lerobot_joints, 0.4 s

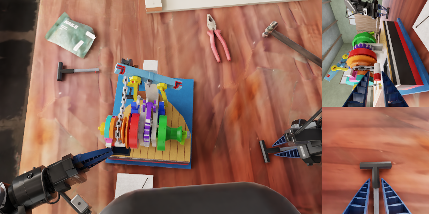R joints -35 -92 63 -85 46 -58 -22, 273 -364 17, -4 52 -85, 100 6 -1, 23. L joints 14 40 -8 -102 -46 -59 105, 283 122 100, 37 -93 -4, -8 1 -100, 24. Camera 134 -7 775, 37 -3 -93, -7 -100 0
{"right_j1.pos": -35.5, "right_j2.pos": -92.2, "right_j3.pos": 63.0, "right_j4.pos": -85.4, "right_j5.pos": 45.7, "right_j6.pos": -58.2, "right_j7.pos": -22.3, "right_grip.pos": 22, "left_j1.pos": 13.9, "left_j2.pos": 39.9, "left_j3.pos": -8.1, "left_j4.pos": -102.0, "left_j5.pos": -46.4, "left_j6.pos": -59.3, "left_j7.pos": 105.2, "left_grip.pos": 24}

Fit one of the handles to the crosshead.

{"right_j1.pos": -35.8, "right_j2.pos": -93.6, "right_j3.pos": 62.7, "right_j4.pos": -86.7, "right_j5.pos": 45.4, "right_j6.pos": -58.6, "right_j7.pos": -21.7, "right_grip.pos": 0, "left_j1.pos": 13.9, "left_j2.pos": 39.9, "left_j3.pos": -8.1, "left_j4.pos": -102.0, "left_j5.pos": -46.4, "left_j6.pos": -59.3, "left_j7.pos": 105.2, "left_grip.pos": 23}
